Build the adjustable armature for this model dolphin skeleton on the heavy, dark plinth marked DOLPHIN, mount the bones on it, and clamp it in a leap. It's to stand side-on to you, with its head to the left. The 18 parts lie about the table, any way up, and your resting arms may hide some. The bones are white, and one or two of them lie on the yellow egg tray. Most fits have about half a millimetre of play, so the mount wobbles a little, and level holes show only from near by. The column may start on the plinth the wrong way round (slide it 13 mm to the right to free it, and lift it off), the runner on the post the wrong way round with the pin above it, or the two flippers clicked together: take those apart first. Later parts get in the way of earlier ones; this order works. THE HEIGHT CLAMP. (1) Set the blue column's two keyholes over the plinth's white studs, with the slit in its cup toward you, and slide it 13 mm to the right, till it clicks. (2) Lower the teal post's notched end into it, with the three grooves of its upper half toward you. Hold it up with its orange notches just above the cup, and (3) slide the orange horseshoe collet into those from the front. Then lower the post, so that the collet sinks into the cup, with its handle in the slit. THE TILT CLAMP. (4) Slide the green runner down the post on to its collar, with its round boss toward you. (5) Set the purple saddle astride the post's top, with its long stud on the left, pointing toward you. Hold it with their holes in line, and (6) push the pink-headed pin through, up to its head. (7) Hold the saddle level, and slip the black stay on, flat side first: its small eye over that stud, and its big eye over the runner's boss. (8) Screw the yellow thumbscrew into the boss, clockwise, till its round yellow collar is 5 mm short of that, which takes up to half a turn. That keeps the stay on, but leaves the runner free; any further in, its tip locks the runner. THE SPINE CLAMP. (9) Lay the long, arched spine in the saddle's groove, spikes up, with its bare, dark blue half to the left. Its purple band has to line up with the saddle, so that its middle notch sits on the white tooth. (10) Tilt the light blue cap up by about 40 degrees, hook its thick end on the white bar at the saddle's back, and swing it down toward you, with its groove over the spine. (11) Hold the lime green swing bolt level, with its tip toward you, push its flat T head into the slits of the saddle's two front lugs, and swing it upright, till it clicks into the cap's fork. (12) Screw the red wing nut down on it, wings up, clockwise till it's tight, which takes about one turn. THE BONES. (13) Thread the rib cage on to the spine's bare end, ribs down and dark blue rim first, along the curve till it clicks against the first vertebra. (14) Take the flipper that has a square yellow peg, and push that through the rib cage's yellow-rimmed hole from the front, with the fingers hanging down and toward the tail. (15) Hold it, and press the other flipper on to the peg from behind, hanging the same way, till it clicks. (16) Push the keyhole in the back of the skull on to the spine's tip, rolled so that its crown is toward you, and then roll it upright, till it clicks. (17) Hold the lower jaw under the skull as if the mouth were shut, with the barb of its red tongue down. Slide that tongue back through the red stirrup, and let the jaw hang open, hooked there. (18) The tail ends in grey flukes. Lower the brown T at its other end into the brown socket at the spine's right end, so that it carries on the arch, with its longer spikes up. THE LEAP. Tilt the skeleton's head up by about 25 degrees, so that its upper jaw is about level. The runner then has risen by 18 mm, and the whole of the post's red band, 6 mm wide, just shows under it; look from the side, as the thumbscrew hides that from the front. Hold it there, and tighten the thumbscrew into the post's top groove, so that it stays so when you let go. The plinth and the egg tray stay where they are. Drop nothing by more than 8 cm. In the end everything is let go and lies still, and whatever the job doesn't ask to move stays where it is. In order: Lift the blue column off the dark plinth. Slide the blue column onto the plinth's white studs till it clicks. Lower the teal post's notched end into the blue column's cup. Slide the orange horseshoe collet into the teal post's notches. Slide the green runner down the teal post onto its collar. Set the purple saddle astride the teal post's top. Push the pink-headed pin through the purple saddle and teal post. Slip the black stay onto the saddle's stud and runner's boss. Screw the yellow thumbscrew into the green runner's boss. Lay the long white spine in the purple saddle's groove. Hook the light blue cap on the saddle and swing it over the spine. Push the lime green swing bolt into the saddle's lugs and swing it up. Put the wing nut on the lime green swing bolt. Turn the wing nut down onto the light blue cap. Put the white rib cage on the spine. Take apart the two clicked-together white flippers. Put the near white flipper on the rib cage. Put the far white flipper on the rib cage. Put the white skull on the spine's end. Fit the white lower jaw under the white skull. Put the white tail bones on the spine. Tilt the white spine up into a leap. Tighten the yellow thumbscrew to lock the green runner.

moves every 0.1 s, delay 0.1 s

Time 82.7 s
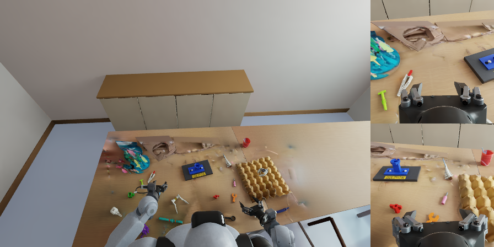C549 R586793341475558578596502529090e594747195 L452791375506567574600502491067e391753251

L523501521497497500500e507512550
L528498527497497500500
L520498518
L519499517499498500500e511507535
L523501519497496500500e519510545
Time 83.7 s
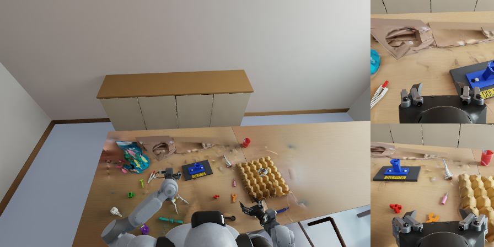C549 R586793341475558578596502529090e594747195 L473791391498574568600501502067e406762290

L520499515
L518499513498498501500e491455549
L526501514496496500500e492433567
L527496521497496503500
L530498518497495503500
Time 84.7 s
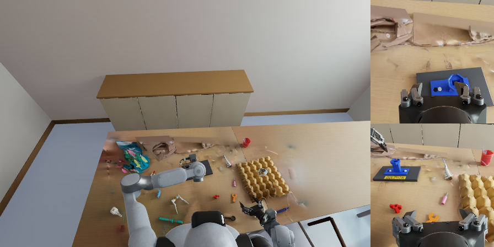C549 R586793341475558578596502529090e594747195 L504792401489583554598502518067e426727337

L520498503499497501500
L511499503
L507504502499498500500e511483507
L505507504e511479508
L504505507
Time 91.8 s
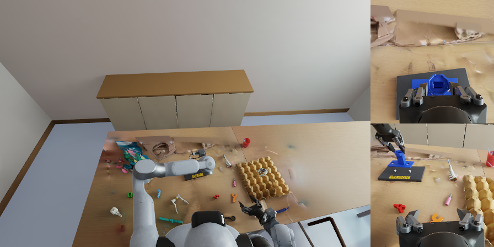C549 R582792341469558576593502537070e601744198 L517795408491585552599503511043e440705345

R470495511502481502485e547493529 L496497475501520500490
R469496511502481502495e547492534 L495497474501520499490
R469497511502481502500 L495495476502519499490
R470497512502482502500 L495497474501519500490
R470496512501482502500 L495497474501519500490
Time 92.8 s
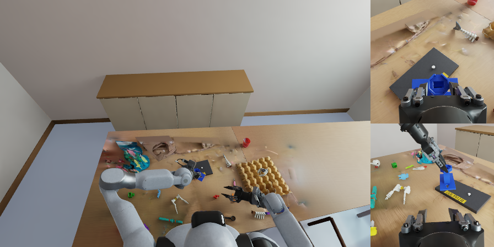C549 R551787351423550540547503588046e637745239 L514788388531580551583503444043e408698330

R471496512502482502500 L495496476501519500490
R471497512501482502500 L494496477501519499490
R471497513501482502500 L493496477501518499490e483482480
R471496515502482503500 L493496477501518500490e487478482
R471496515502483503500 L493496478501518500490
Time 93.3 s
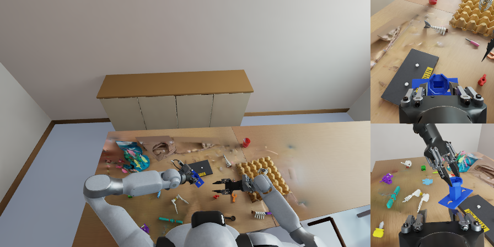C549 R536785355412546511513501599046e638749268 L513784378549578540559505419043e397692320

R473496514501484502500 L493497479501517500490
R476496512501486502500 L494498482501515500490
R483497511501491502500e493493536 L496498486500510499490e497485492
R487501507500495502500e501487524 L497498490500507499490e500484495
R490505504500497500500 L496500492501507500490
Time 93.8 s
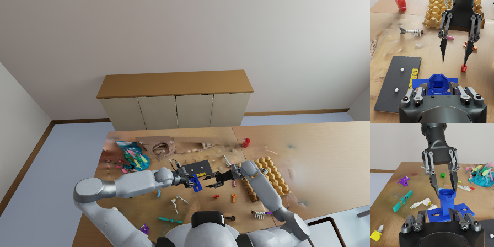C549 R524783360411544489487499599046e629755291 L512782370558576528536507407043e393686313

R490505502500498501500 L498500492500506500490
R492502502 L498500494499504500490
R494503502500499501500e506487509 L498500496500503500490
R495502502e508483510 L498501496500502500490e502490499
R498504503 L499501495499502499490e503489500
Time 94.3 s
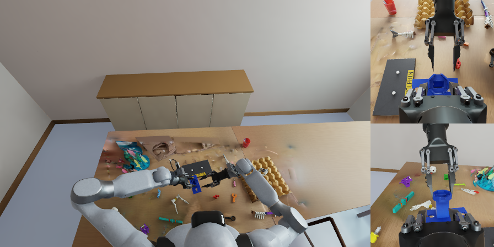C549 R519785360411543484481498598046e628753298 L511781367561576523527508404043e392683312

R497503502499500501500 L500501494499503500490
R496502502 L499501496500503500490
R497502502e505489506 L499500497
R500502502e507488504 L499501498
R503502502 L500502498
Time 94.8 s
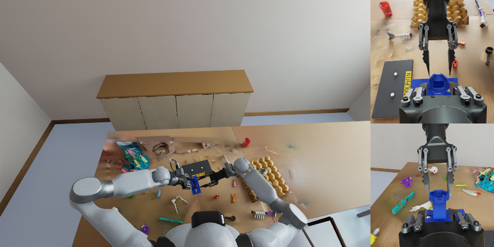C549 R516785360411543482479498598046e628750301 L511780366562576521523509403043e393680311

R502501502 L500502498
R502500502 L500502498
R502500502 L500502497
R502501501 L500501498
hold
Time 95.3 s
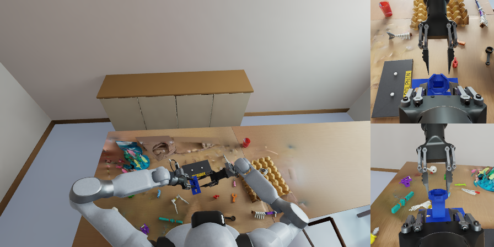C549 R517785361411543483481498598046e629749301 L511780365562576521523509403043e393680311

hold
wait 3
R493503499500499500500
R487506499
R485505499
R490503500
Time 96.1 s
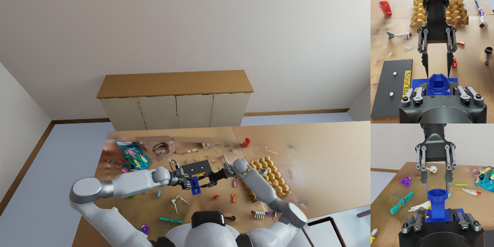C549 R514787360411542483480499598046e628750302 L511781365562576521523508403043e393680311

R492502499e501494506
R493503499e502492506
R495503498
R494502498
R493501499
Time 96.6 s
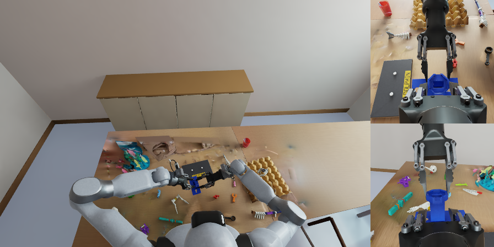C549 R511789360411543483480499598046e628749304 L511781365562576521523508403043e393680311

R493501498
R494501499e501496504
R496500499501499500460e501495504
R500500500501499500460
R500499500501500500465
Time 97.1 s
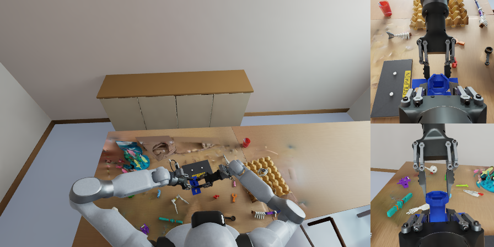C549 R508789359411542482480498598033e627748305 L511781365562576521523508403043e393680311

R500499501500500500470
R500500501500500500470
R500500501500500500470
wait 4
L500500500500501500514
L500500500500501500512
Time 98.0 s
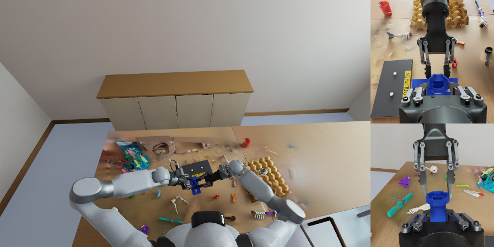C549 R508789359411542482480498598030e627748305 L511781365562576521523508403043e393680311

L501500500500500500511
R500498499
R500498499
R500499499
R500499499
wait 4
L493492498
L486483496
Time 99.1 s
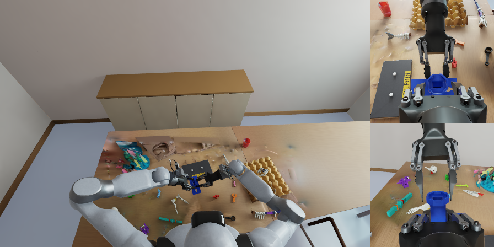C549 R508789360411542482480498598030e627748305 L510780365562576520522508403054e392680310

L483478497
L483478496
R500502507500507501490 L475485495
R500504514501513502490 L468491494502499498500
R501506509500511501490 L473496495501498498500
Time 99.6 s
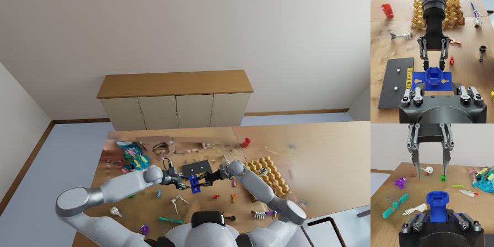C549 R508790363409541492489497599030e629749303 L498772362562575521522509403054e384680296

R500505507500510501490 L474498494501499497500
R500504511500511502490 L469499494502499497500
R501506511500512502490 L465500494502498497500
R501506512500512501490 L466499493502498497500
R501505511500512501490 L465499494502498497500
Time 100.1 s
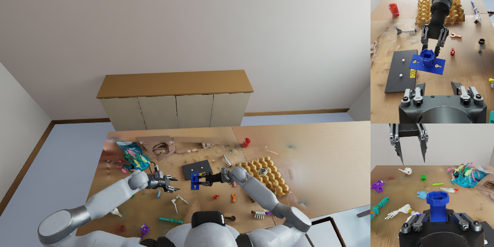C549 R508792369408539508508496600030e631750296 L484771359565573524524511404054e376689277

R501504511500512502490 L466499494502498496500
R501505510500512502490 L465498496502498496500
R501506511500512501490 L465499496502498497500
R500505511500512501490 L465499497502498497500
R500505511500512502490 L465498497503498496500
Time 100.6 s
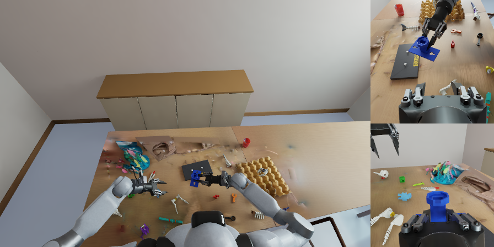C549 R508794376412537529530496595030e633752289 L467772355568569527526512404054e374704255

R500505510500512502490 L463498497503498497500
R499505510500512502490 L464498497502498497500e506509473
R499504511501511502490 L464499497502498497500e506503476
R499505511500512502490 L461501495502498497500
R500505511500512502490 L462501495502497497500
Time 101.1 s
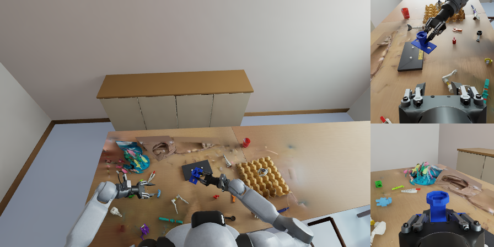C549 R508796383419534548550497586030e631756284 L449771353571564530528514405054e376712241

R499504510500511502490 L462501495502497497500
R500504511500512501490 L463500495502498497500e504499486
R500504511501512501490e486518489 L462501495502498498500e503495489
R499505513501514502490e481523487 L476501497
R501507517500517503490 L491501500
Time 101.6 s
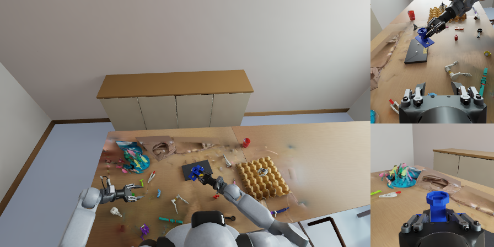C549 R509798390432532566569497573030e626763280 L432771350573560534531516406054e379714233

R500507517500518503490
R500507517500518503490
R500507517500518503490
R501508518501518502490
R501508518501518502490
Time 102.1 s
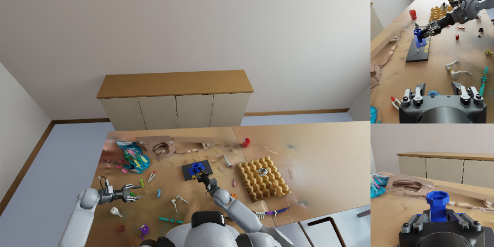C549 R509801401455528585589500546030e612775276 L431771350573560534531516406054e379714233

R500509516500517503490
R499507508500510502490e471514495
R499510503500505500490e483508495
R502513503499504500490
R500512502
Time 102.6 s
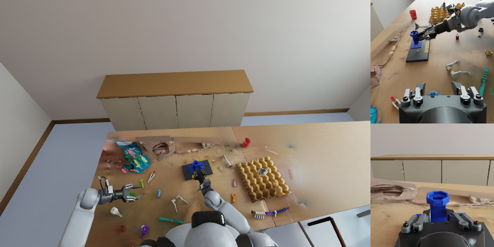C549 R510804407473527592596502528030e598782274 L431771350573559535531516406054e379714233

R500510501500502500490 Le499494500
R500508501 Le499494500
R498508500500502500490
R499507500
R498507500
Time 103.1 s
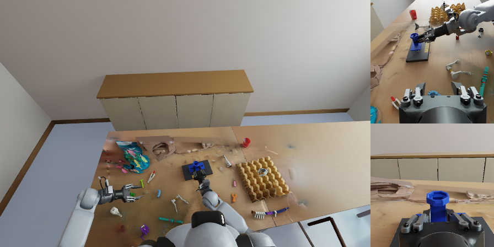C549 R510808409476527593597503524030e596784274 L431771350573559535531516406054e379713233

R500507500500501500490
R498505500
R498503499
hold
hold
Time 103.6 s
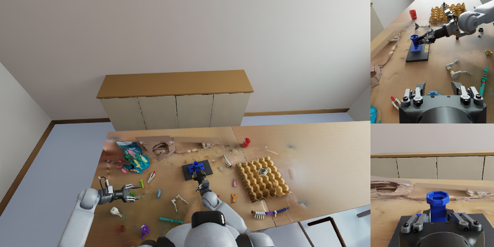C549 R510810409477527594597503523030e594784274 L431771350573559535531516406054e379713233

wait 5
R500501498
R501503497
R501505496
R501503498
R501502499
hold
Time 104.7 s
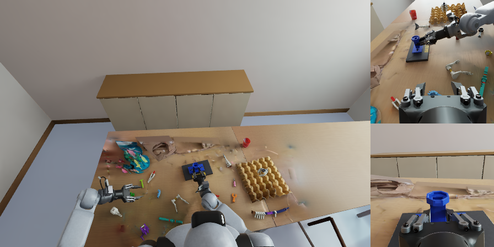C549 R510811408477527594597503523030e594784273 L431771350573559535531516406054e379713233

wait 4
R500502500
R500505500
R500507500
R499507500
R499507500
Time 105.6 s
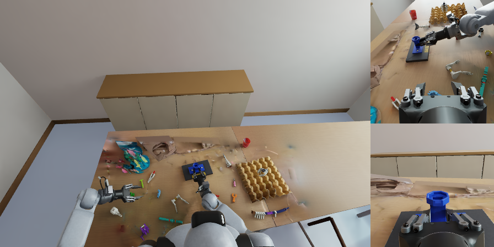C549 R510813408477526594597503523030e595784273 L431771350573559535531516406054e379713233

R500506500
R500500500500500500490
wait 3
R500498500
R500495499
R500495500
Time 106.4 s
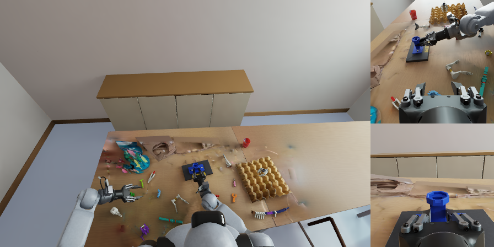C549 R510813408477526594597503523030e594784273 L431771350573559535531516406054e379713233

R501497500
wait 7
R501500501
hold
hold
hold
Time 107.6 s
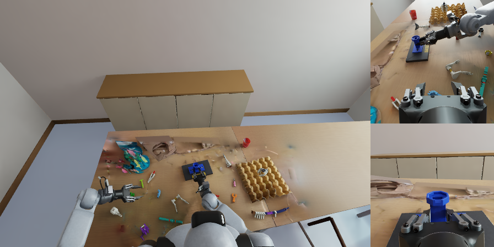C549 R510812408477526594597503523030e595784273 L431771350573559535531516406054e379713233

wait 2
R500502500
R500504500
R500506500
R499506500
R499507499
R500500500
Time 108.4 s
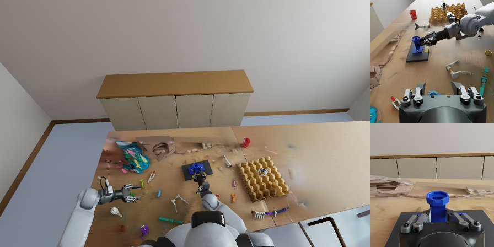C549 R510813408477525594597503523030e595784273 L431771350573559535531516406054e379713233

R500500500
hold
hold
hold
R501502500502500504490
R502506499503500507490
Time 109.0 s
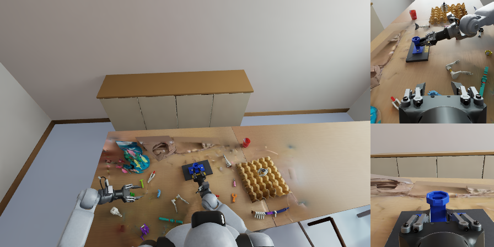C549 R510813408477525594597504523030e594784273 L431771350573559535531516406054e379713233

R501507498504500502490
R500505498505501496490
R499504498502501493490
R498504499498500492490
R499502500494500494490
